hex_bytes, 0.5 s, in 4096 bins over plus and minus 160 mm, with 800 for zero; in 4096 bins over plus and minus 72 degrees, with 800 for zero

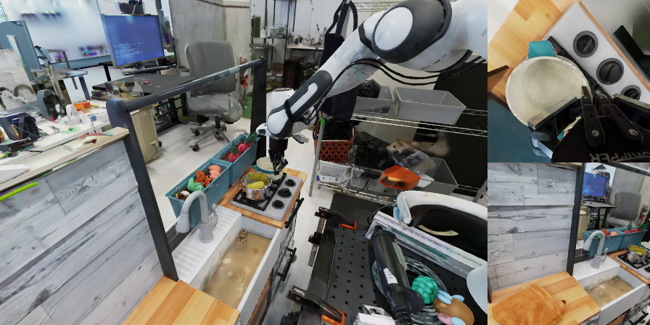R 139 557 851, 1 100 0, 32 0 -95, 7. Camera 644, 0 52 86, 100 0 0

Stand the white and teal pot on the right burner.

7FB7EF8088047FF801F87
